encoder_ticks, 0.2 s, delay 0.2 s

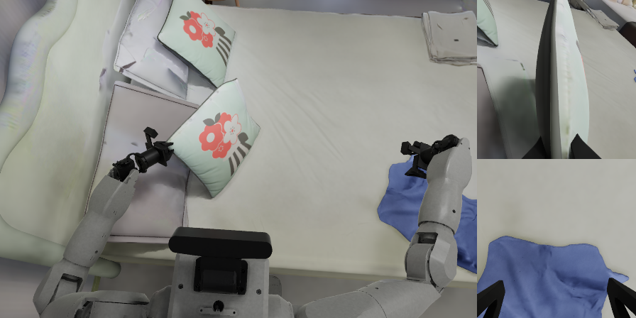R joints -38 -57 24 48 18 9 86, 611 -673 258, 9 23 -97, 97 -25 3, 89. L joints -2 46 -7 -113 66 37 7, 579 246 344, 71 -60 -37, -46 -79 40, 10. Camera 53 -29 1434, 41 3 -91, 8 -100 1
1615,1400,2319,2598,2248,2151,3030,89,2027,2566,1972,765,2802,2465,2125,10

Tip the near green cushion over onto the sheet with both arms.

1597,1415,2303,2689,2111,2099,3128,90,2164,2630,1822,784,2696,2438,2312,0
